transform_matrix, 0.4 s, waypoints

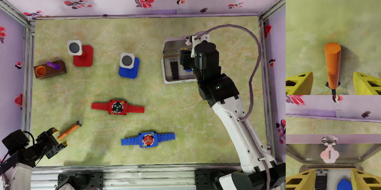R 537 -165 195, 73 5 -68, 9 -100 1, 40. L 202 393 37, 25 -19 -95, 81 57 10, 46. Camera 307 20 862, 9 0 -100, -2 -100 0
right matrix: 0.678 0.086 0.730 0.537 0.068 -0.996 0.054 -0.165 0.732 0.013 -0.681 0.195; gripper: 0.040
left matrix: -0.522 0.814 0.254 0.202 0.799 0.571 -0.190 0.393 -0.300 0.104 -0.948 0.037; gripper: 0.046

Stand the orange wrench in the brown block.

right matrix: 0.660 0.094 0.745 0.531 0.068 -0.996 0.065 -0.162 0.748 0.008 -0.664 0.214
left matrix: -0.535 0.818 0.214 0.205 0.788 0.574 -0.225 0.396 -0.307 0.048 -0.951 0.022; gripper: 0.045
